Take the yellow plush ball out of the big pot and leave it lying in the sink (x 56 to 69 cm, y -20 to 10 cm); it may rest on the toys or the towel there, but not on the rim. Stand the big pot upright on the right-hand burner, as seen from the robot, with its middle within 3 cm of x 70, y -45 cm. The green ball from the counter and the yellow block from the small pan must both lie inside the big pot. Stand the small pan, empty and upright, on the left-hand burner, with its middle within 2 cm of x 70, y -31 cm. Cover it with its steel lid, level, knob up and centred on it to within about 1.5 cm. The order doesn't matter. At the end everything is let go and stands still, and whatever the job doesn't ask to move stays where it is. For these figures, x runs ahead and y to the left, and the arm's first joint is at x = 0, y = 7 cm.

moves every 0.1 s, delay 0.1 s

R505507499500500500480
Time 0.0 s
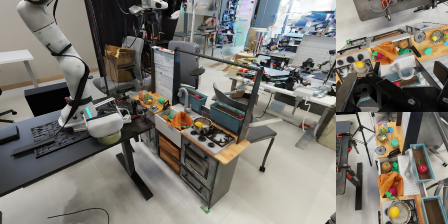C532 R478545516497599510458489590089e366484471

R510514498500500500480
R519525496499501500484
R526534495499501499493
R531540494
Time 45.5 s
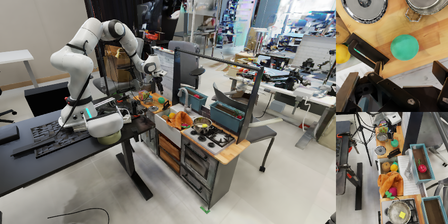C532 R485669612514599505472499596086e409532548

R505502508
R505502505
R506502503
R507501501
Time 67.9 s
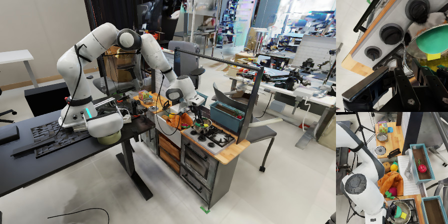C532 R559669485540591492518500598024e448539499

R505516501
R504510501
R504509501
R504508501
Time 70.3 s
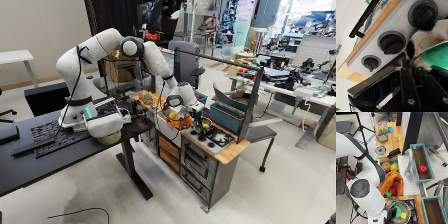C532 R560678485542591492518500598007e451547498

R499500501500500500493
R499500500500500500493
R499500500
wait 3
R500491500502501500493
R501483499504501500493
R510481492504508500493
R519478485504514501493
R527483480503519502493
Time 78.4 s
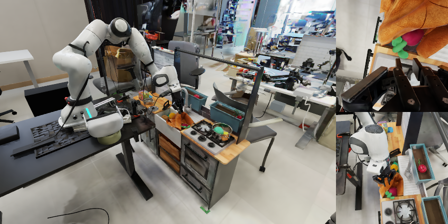C532 R524669526526594480556502583026e422532538

R466494539503497500500
R466494539503497500500
R466494538503497500500
R467494538503497500500
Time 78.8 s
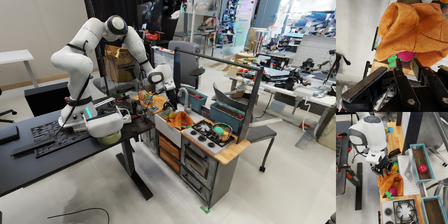C532 R514669536525595481554503584026e416529542

R467493538503496500500
R468493538503496500500
R468493538504497500500
R468493538504497501500
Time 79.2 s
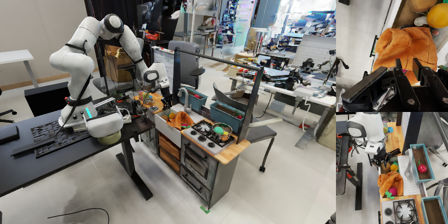C532 R504669546524595482552503585026e409527545

R467494538504497501500
R466494538503497501500
R465495539503497501500
R464495540503497502500
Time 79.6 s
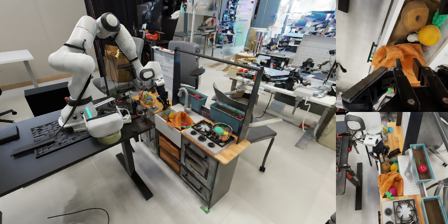C532 R494669556524596484550502587026e402526548

R464495539503497502500
R465495539503497503500
R465495538503497503500
R465495538503497503500
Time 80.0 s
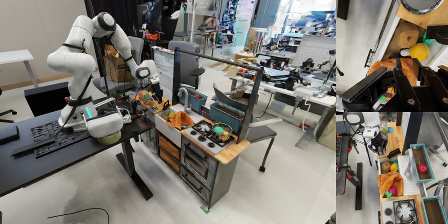C532 R484670567524596485548502588026e394525550

R464495538503497503500
R463496539503497503500
R463496539503497503500
R463496540503497503500
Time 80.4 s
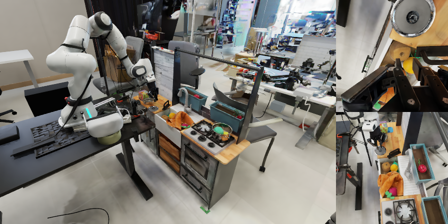C532 R474670577523596487545501589026e388525552

R464496540503497504500
R464496541503497504500
R465496543503497504500
R467497544503497503500
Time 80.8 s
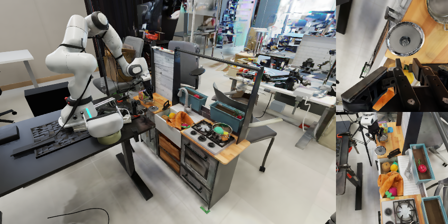C532 R463670586522597488543501590026e382524553

R469498542502497503500
R477498534502497502500
R482502529501498502500
R487505525
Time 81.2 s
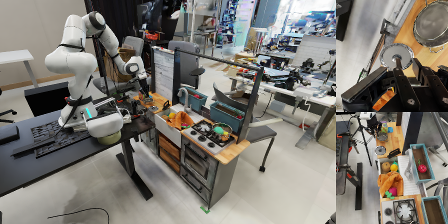C532 R454670595520597490541501591026e377524553

R489507523
R492509522
R493509520
R496507517
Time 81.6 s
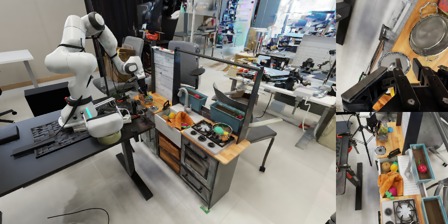C532 R450671599519598490542501591026e375525554

R497507516
R497507516
R497508517501498501500
R496509517
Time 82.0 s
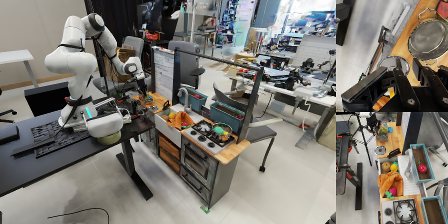C532 R449673600519598490542501591026e374526554

R497508516
R499506515
R500505514
R501504513
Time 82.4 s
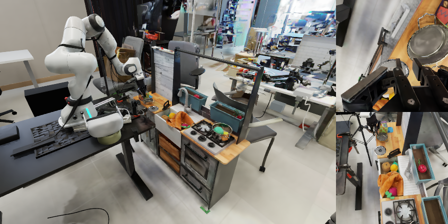C532 R447674601519598490541501591026e374527555

R501503512
R501503512
R501503512
R501503511
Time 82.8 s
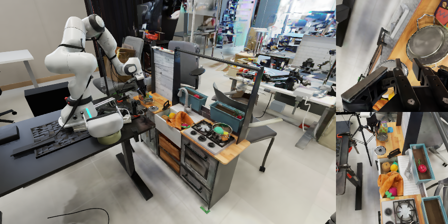C532 R447674602519598491541501591026e374528555

R502502507
R502502503
hold
hold
